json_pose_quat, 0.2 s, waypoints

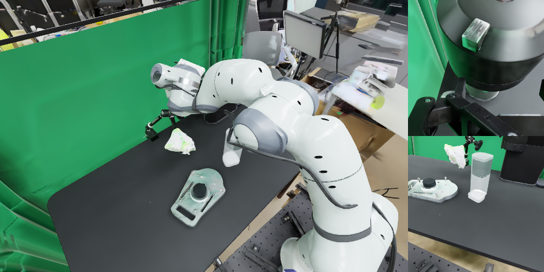R 772 -139 256, 16 -72 -68, -97 -23 1, 83. Camera 113 345 879, 52 -39 -76, -60 -80 0
{"arm": {"position": [0.772, -0.139, 0.256], "rotation": [0.254, 0.719, -0.567, 0.310], "gripper": 0.083}}

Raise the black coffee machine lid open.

{"arm": {"position": [0.777, -0.165, 0.252], "rotation": [0.252, 0.716, -0.567, 0.321]}}
